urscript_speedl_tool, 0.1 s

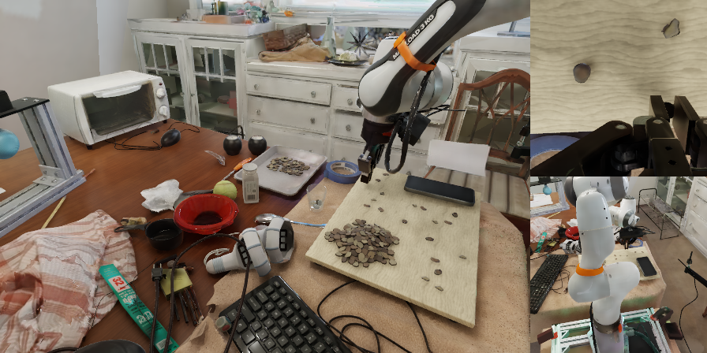R 269 427 717, -3 100 3, -59 1 -81, 13. Camera 501, 0 51 86, 100 0 0

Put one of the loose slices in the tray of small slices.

speedl(in_tool([-0.141, 0.019, -0.014, 0.01, -0.11, -0.02]), a=5)
rq_move(255)
